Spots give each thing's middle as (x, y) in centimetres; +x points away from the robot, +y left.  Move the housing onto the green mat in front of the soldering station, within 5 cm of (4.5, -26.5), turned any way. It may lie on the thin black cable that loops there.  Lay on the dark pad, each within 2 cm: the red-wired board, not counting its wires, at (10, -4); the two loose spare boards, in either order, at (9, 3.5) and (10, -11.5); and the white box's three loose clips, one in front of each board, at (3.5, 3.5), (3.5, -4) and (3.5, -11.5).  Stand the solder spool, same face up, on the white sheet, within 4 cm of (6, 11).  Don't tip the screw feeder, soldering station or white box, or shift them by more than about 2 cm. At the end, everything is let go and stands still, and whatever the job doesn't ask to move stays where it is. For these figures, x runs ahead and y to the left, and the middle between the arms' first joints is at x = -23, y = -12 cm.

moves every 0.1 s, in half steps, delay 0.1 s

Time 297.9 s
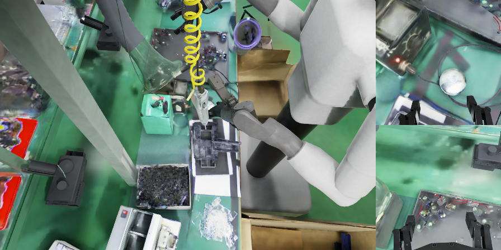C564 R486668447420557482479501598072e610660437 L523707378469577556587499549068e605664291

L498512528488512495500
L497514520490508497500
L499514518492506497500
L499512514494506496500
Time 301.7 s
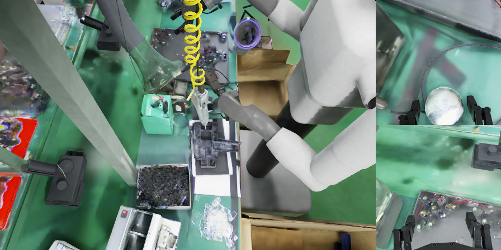C564 R486668447420557482479501598072e610660437 L523723388479584550592500539068e593666300

L500500498500500500460
L500500498500500500460
L500500498500500500460
L500500498500500500460
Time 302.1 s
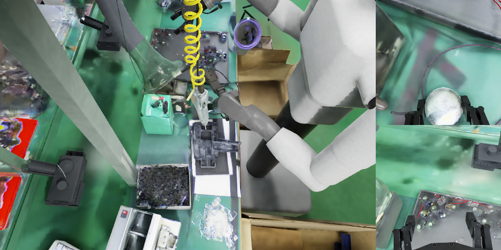C564 R486668447420557482479501598072e610660437 L523722388479584550592500539052e593666300

L500500498500500500460
L500500500500500500460
L500490500
L500480500
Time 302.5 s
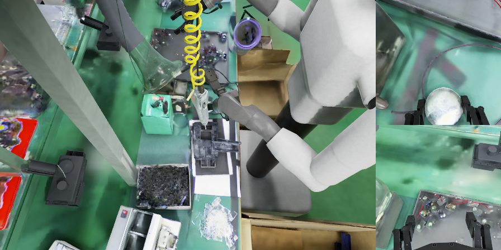C564 R486668447420557482479501598072e610660437 L523722388479584550592500539052e593666300

L500468502
L498462502
L496474502
L496486502
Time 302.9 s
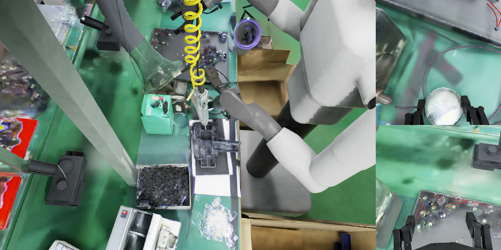C564 R486668447420557482479501598072e610660437 L523717388479584550592500539052e592666299

L498496502
L498496502
L498496502
L498496502
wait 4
R510510475500492498472 L507482481
